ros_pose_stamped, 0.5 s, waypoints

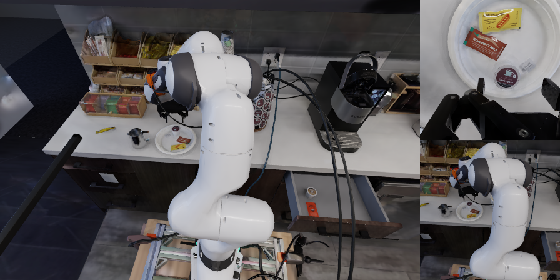R 561 275 122, 1 3 -100, -19 98 3, 76. Camera -204 2 852, 67 8 -74, 12 -99 0
pose: {position: {x: 0.5607, y: 0.2749, z: 0.1223}, orientation: {x: -0.098, y: 0.995, z: 0.017, w: 0.005}}
gripper: {position: 0.0757}

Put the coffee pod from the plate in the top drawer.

pose: {position: {x: 0.5818, y: 0.2834, z: 0.0983}, orientation: {x: -0.085, y: 0.996, z: -0.001, w: 0.000}}
gripper: {position: 0.0752}
